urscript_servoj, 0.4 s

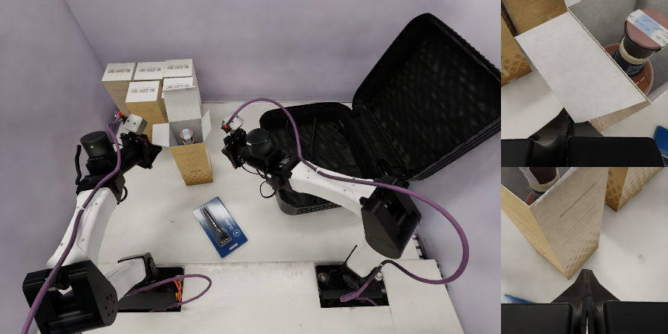R joints 47 97 68 11 -2 0, 345 77 210, 62 72 -32, 76 -65 0, 0. L joints 11 64 44 -4 36 12, 352 283 217, 84 -43 -32, -44 -90 5, 0. Camera -108 10 852, 52 -2 -85, -1 -100 1
servoj([0.8123, 1.6933, 1.1823, 0.1880, -0.0394, -0.0067]) # right
rq_move(255) # right
servoj([0.1956, 1.1205, 0.7751, -0.0674, 0.6336, 0.2074]) # left
rq_move(255) # left

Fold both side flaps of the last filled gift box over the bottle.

servoj([0.7853, 1.8742, 1.4649, 0.1448, -0.1555, -0.0390]) # right
servoj([0.1306, 1.1174, 0.9281, -0.1283, 0.5525, 0.1594]) # left
